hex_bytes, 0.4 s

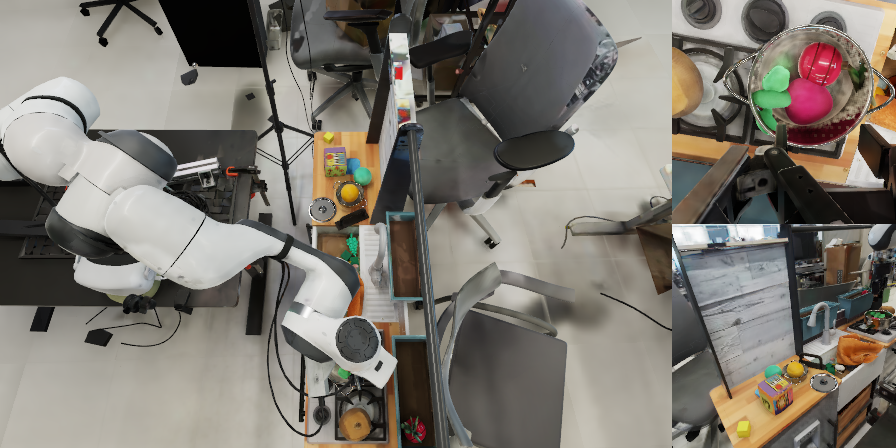R 34 918 45, 0 100 -2, -18 2 98, 57. Camera 1096, 0 92 40, 100 0 0

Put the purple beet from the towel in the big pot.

done
